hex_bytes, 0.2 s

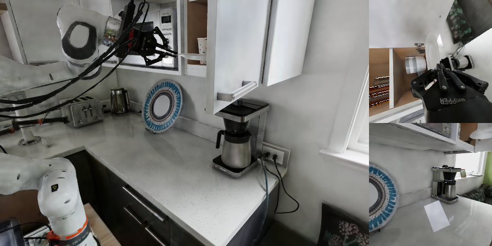R -38 35 736, 94 32 15, -31 95 -5, 2. Camera 643, -1 36 93, 100 2 0

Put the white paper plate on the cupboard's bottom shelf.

7B67E19558257127D5FFF
